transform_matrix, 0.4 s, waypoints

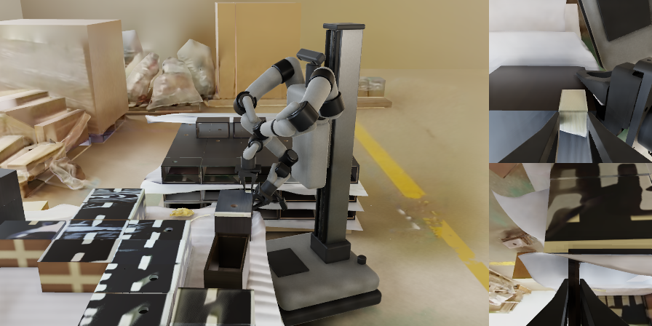R 258 50 38, 56 -23 -80, 38 93 0, 9. L 274 45 122, 0 0 -100, -93 37 0, 23. Camera 852 1648 851, -31 -89 -34, -94 33 0
right matrix: -0.737 0.378 0.561 0.258 0.302 0.926 -0.226 0.050 -0.605 0.003 -0.796 0.038; gripper: 0.009
left matrix: -0.373 -0.928 -0.001 0.274 -0.928 0.373 0.001 0.045 0.000 0.002 -1.000 0.122; gripper: 0.023

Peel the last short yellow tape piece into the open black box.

right matrix: -0.737 0.376 0.561 0.258 0.301 0.927 -0.225 0.050 -0.604 0.003 -0.797 0.039; gripper: 0.000
left matrix: -0.373 -0.928 -0.001 0.274 -0.928 0.373 0.001 0.043 0.000 0.001 -1.000 0.142; gripper: 0.019
